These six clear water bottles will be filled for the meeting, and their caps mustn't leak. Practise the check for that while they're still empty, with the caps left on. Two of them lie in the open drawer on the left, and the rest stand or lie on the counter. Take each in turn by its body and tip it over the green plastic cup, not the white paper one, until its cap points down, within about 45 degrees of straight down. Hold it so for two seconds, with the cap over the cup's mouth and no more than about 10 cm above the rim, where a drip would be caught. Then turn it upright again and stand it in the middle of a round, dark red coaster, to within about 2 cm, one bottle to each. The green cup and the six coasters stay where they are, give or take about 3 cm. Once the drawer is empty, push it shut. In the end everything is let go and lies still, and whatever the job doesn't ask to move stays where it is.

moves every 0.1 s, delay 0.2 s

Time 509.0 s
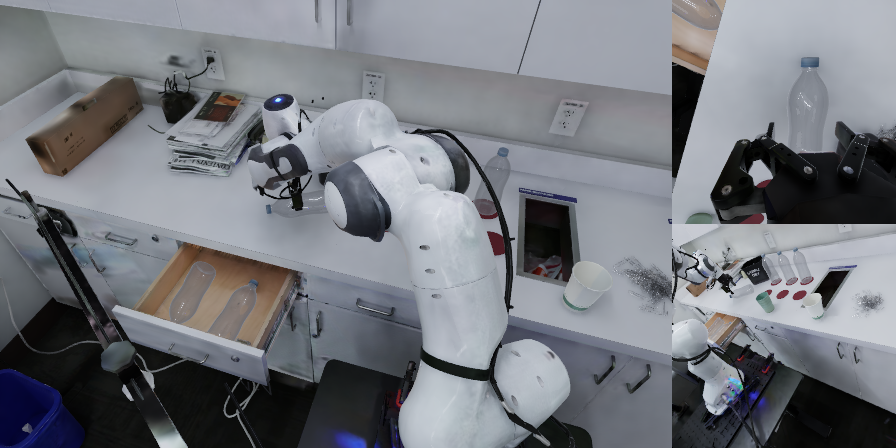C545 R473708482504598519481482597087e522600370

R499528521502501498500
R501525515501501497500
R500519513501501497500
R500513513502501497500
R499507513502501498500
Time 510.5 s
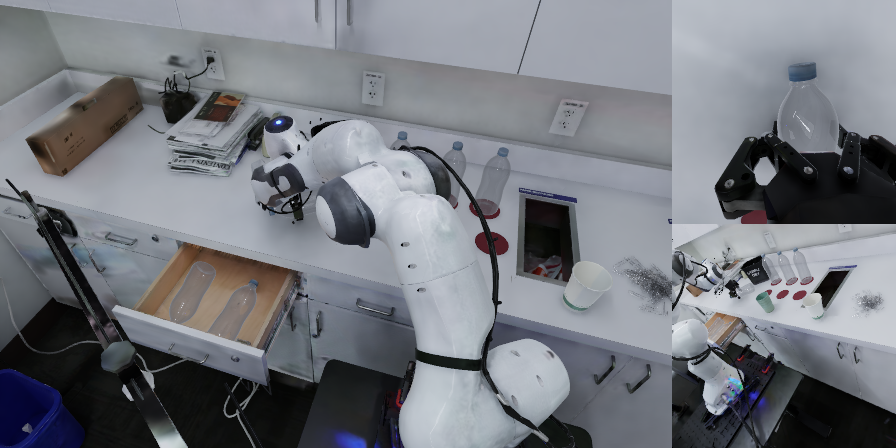C545 R472722488505598521482480596074e518611376

R503488497499501500460
R509475495499501499460
R515463491498501497490
R533452481495500490490
R549445471492498484490
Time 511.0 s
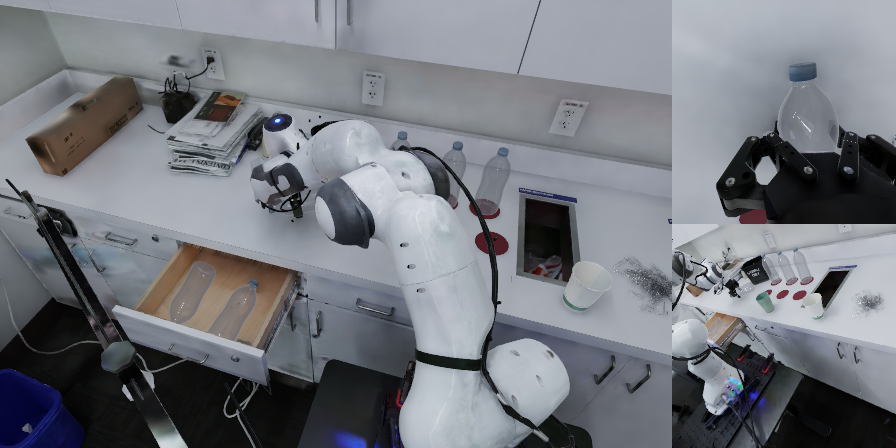C545 R473720489505597522482479596072e518611376

R565445461490497478490
R575448453488497474490
R582454447487497472490
R584459444486497471490
R585462443486497471490
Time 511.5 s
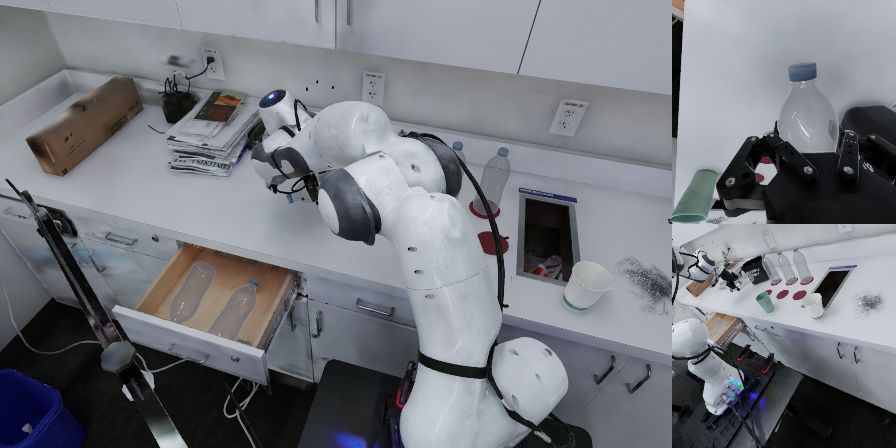C545 R491703483529594515479491597072e520602370

R585464443485497471490
R585464443484498471490
R584464443484499471490
R584464443484499471490
R584464444483500471490
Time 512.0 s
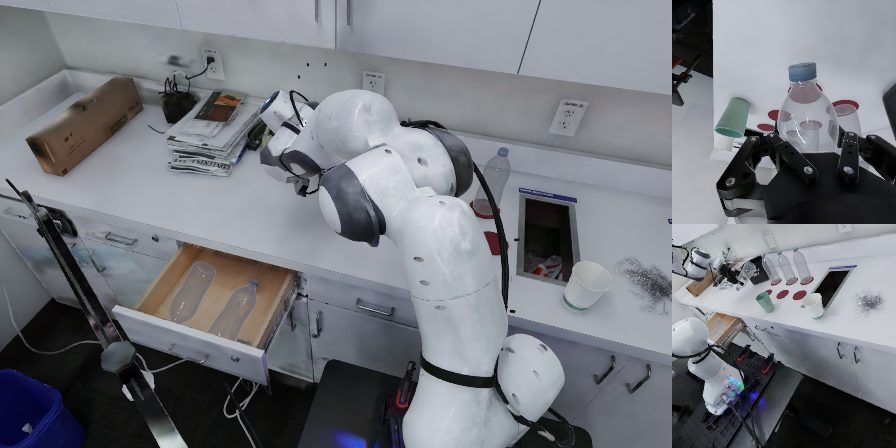C545 R522689469565576502481513597072e520595364

R583464444482501470490
R582465444482501470490
R578467446482502471490
R575469447482502472490
R564474453484502476490
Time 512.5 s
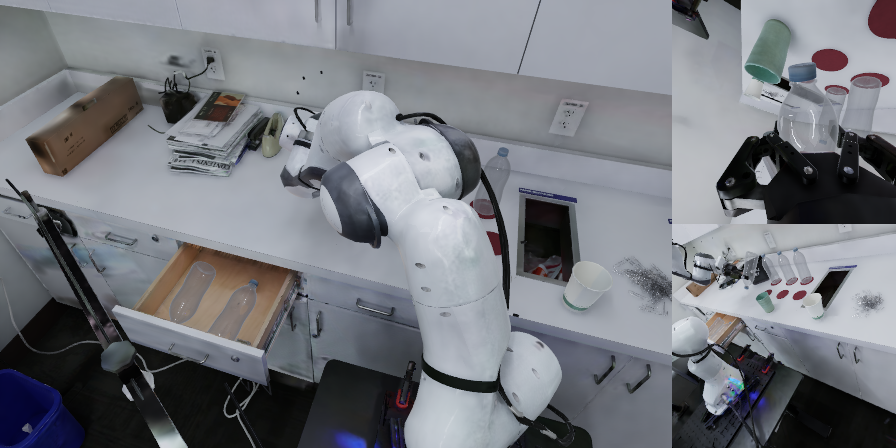C545 R552676455590542489496534594072e521591361

R555479458485502480490
R539484465488502486490
R528488471490501490490
R516492477492501495490
R509495481494500498490
